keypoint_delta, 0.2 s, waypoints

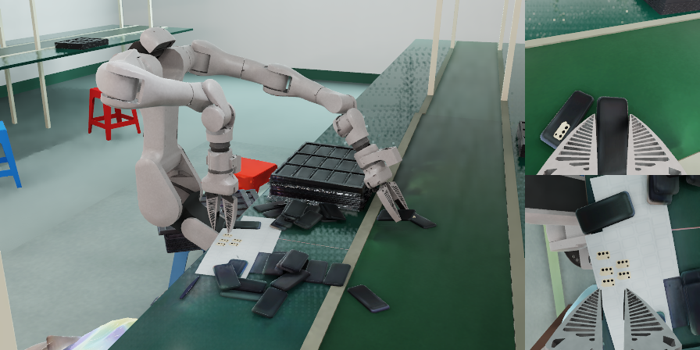R -118 733 1563, 0 100 0, 91 0 -42, 37. L 439 752 1699, 48 80 -36, -61 0 -79, 52. Camera 799, 0 34 94, 100 0 0

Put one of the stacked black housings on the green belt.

R500500500496500502505500498 L502507496503501503498501496
